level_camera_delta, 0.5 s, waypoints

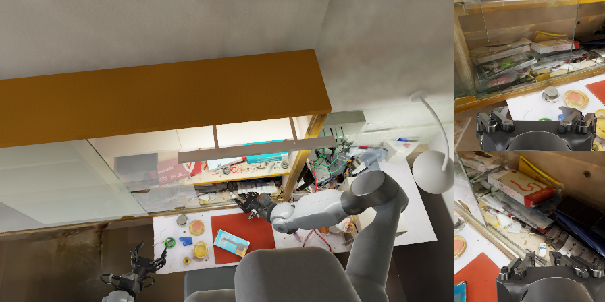R 21 1363 454, -53 71 46, 65 0 76, 25. L -295 1307 249, 20 57 80, 97 0 -24, 89. Camera 1423, -2 90 44, 100 2 0

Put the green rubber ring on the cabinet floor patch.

R604452434491477473501
